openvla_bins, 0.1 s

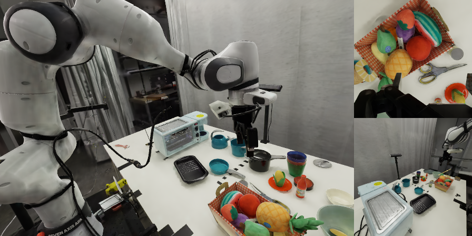R 237 111 549, 15 95 29, 3 -29 96, 88. Camera 636, -16 -93 -33

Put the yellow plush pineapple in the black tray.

144 147 113 132 139 132 255
